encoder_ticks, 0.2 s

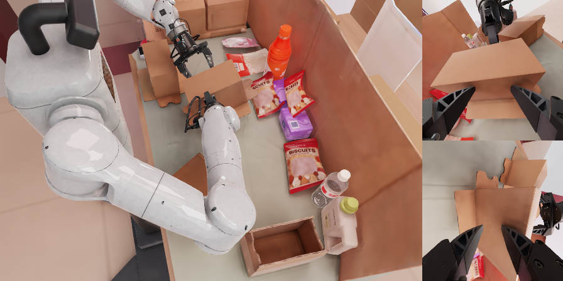R joints -23 -54 -12 -106 -47 -10 21, 356 111 166, 16 73 -66, -23 68 69, 38. L joints 101 -5 -67 -98 -22 -34 -34, 348 257 186, 32 -78 -55, -88 -2 -47, 83. Camera 159 -496 993, 15 49 -86, 96 -28 0
1784,1438,1910,847,1508,1938,2291,38,3201,1991,1284,932,1792,1657,1666,83

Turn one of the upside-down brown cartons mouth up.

1799,1450,1916,847,1498,1902,2254,40,3248,2044,1296,892,1838,1608,1820,82
